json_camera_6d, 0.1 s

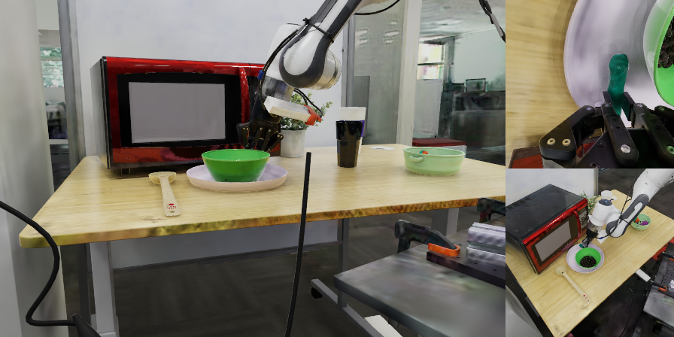R -4 -23 1012, -31 91 27, -84 -12 -53, 21. Camera 219, 0 -98 -20
{"arm": {"position": [-0.004, -0.023, 1.012], "rotation": [0.449, 0.391, -0.803, -0.839, -0.124, -0.530], "gripper": 0.021}}

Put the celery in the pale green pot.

{"arm": {"position": [0.025, -0.041, 0.997], "rotation": [0.448, 0.400, -0.799, -0.836, -0.130, -0.534], "gripper": 0.000}}
